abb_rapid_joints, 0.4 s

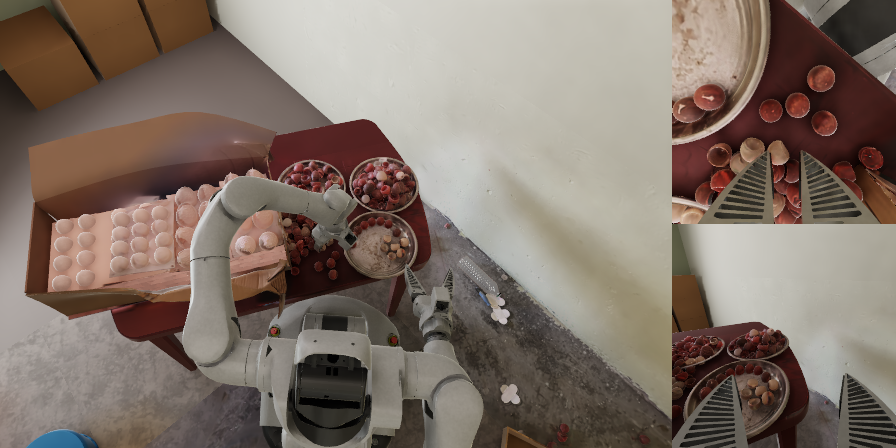R joints -142 5 9 -166 5 -24 6, 360 -268 202, 94 -2 -35, -3 -100 0, 119. L joints -35 12 129 -95 -30 37 -54, 495 63 50, 9 17 -98, -82 58 2, 31. Camera -152 -1 1328, 50 1 -87, 7 -100 2
T_ROB_R: MoveAbsJ [-142.2,4.9,8.7,-165.7,5.1,-23.8,6.1], vmax, fine, tool0;
T_ROB_R: g_MoveTo 119.2;
T_ROB_L: MoveAbsJ [-35.3,11.5,128.9,-95.5,-29.6,37.5,-53.9], vmax, fine, tool0;
T_ROB_L: g_MoveTo 31.1;

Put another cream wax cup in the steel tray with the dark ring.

T_ROB_L: MoveAbsJ [-35.3,11.6,129.1,-95.5,-29.6,37.6,-52.9], vmax, fine, tool0;
